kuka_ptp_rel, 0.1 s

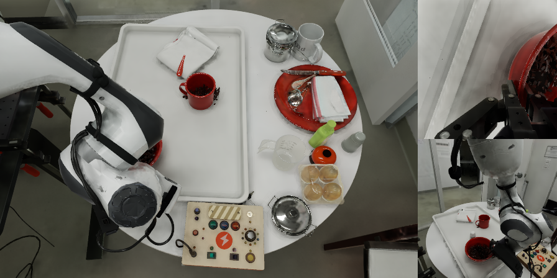R joints -32 51 5 -105 22 129 -65, 475 -167 49, -19 50 -85, -27 81 53, 7. Camera 643 -440 741, 2 45 -89, 100 -7 -1

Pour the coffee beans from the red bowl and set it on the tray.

PTP_REL {A1 -0.05, A2 -0.01, A3 0.05, A4 0.03, A5 -0.06, A6 -0.02, A7 0.03}
GRIP(0.0)
